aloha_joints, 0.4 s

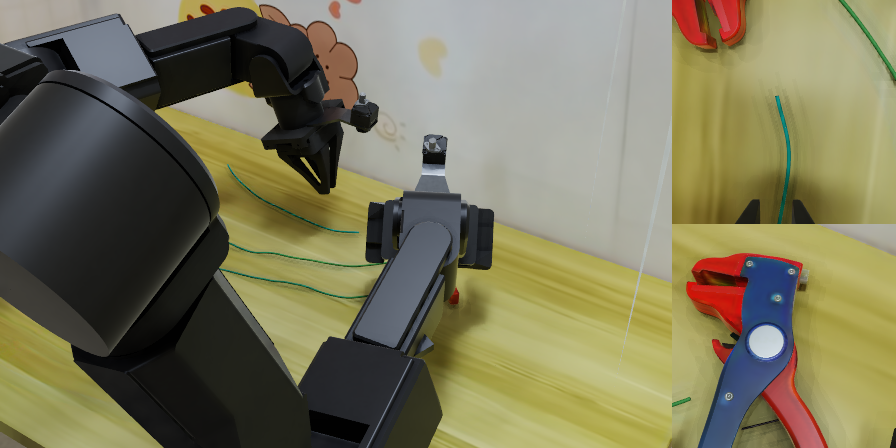R joints -23 7 10 -81 -15 19 57, 549 -113 59, 63 35 -69, 49 -87 1, 92. L joints 56 -7 -37 42 29 -65 -67, 568 52 70, 8 -32 -94, -99 -12 -4, 13. Camera -268 -568 736, 66 48 -57, 58 -81 0
[0.985, -0.116, -0.646, 0.727, 0.500, -1.136, -1.162, 0.13, -0.406, 0.123, 0.176, -1.420, -0.266, 0.340, 1.002, 0.92]

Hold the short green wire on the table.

[1.003, -0.093, -0.685, 0.615, 0.422, -1.157, -1.054, 0.14, -0.431, 0.122, 0.191, -1.378, -0.272, 0.358, 1.003, 0.92]
